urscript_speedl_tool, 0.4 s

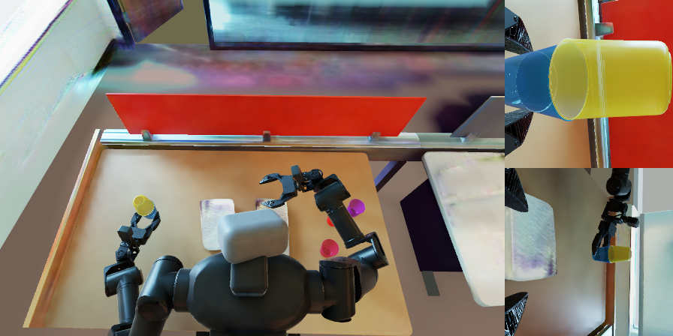R 40 1068 498, -92 38 -7, -7 0 100, 92. L -467 1213 473, 17 27 95, 98 1 -18, 63. Camera 1327, 1 86 51, 100 -1 0

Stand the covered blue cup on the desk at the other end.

speedl(in_tool([0.000, 0.000, 0.000, 0.00, 0.00, 0.00]), a=5) # right
rq_move(1) # right
speedl(in_tool([-0.043, -0.185, -0.027, 0.59, 0.00, -0.19]), a=5) # left
rq_move(95) # left
